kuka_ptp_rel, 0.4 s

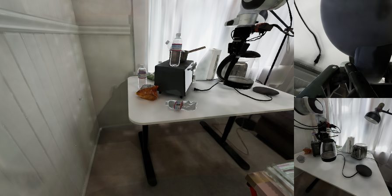R joints -35 -4 41 -123 3 120 -74, 522 61 260, -2 1 -100, -98 19 2, 38. Camera -88 684 381, 87 -16 -46, -18 -98 0

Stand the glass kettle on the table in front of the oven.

PTP_REL {A1 2.86, A2 0.10, A3 2.12, A4 -0.56, A5 0.42, A6 0.96, A7 4.46}
GRIP(0.0)
